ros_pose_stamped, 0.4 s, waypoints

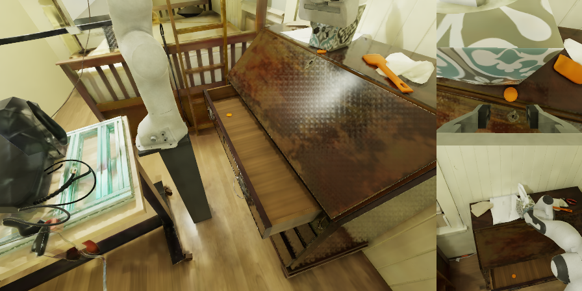R 629 -28 325, 30 5 -95, 17 -99 0, 46. Camera 69 -627 528, 14 68 -72, 95 -29 -9
pose: {position: {x: 0.6288, y: -0.0282, z: 0.3255}, orientation: {x: -0.984, y: -0.083, z: -0.155, w: 0.014}}
gripper: {position: 0.0460}

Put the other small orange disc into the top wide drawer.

pose: {position: {x: 0.6503, y: -0.0282, z: 0.2775}, orientation: {x: -0.971, y: -0.079, z: -0.225, w: 0.018}}
gripper: {position: 0.0480}
